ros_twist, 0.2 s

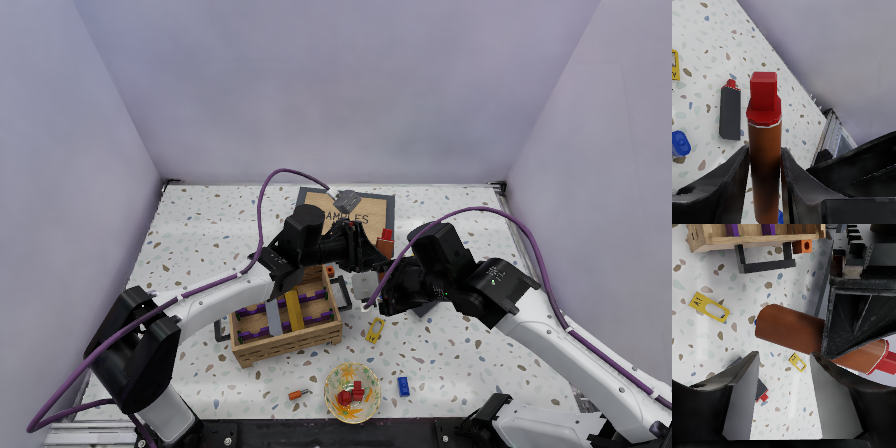R 243 -99 240, 38 57 -73, 83 13 54, 42. L 306 -90 236, 34 -91 -25, -64 -42 65, 22. Camera -110 21 871, 62 -2 -78, -2 -100 2

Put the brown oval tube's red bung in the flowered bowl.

right_twist: {linear: {x: 0.035, y: -0.018, z: 0.081}, angular: {x: 0.76, y: 0.46, z: -1.02}}
right_gripper: {position: 0.042}
left_twist: {linear: {x: -0.041, y: 0.012, z: 0.080}, angular: {x: -0.29, y: -1.31, z: 0.13}}
left_gripper: {position: 0.000}
